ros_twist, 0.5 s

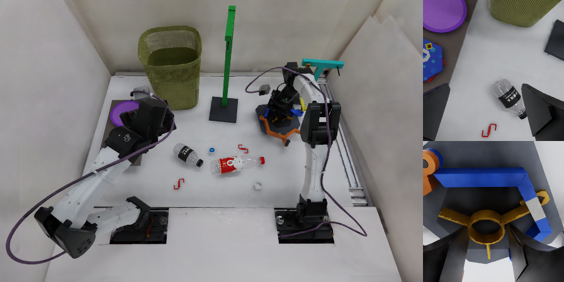R 466 -280 49, 7 23 -97, 92 -39 -2, 49. L 271 236 263, 83 18 -53, 29 -95 12, 90. Camera -190 44 943, 50 -1 -87, -1 -100 0

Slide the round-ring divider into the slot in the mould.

right_twist: {linear: {x: 0.001, y: 0.000, z: -0.001}, angular: {x: -0.01, y: 0.00, z: -0.01}}
right_gripper: {position: 0.061}
left_twist: {linear: {x: 0.000, y: 0.000, z: 0.000}, angular: {x: 0.00, y: 0.00, z: 0.00}}
left_gripper: {position: 0.090}
